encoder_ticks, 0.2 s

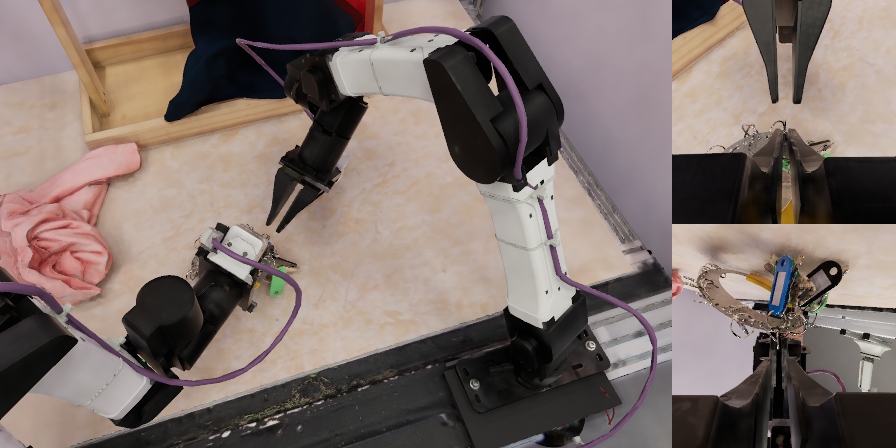R joints 23 122 89 -64 -44 63, 281 -33 93, -35 61 -71, -72 -66 -22, 13. L joints -56 101 17 78 -10 11, 251 3 87, 70 -71 -10, -71 -67 -21, 6. Camera -118 3 724, 50 -15 -85, -30 -95 -1
2311,3434,3066,1320,1552,2761,13,1410,3202,2244,2940,1931,2174,6

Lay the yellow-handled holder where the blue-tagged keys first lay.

2314,3438,3066,1325,1553,2764,13,1410,3202,2244,2940,1931,2174,0
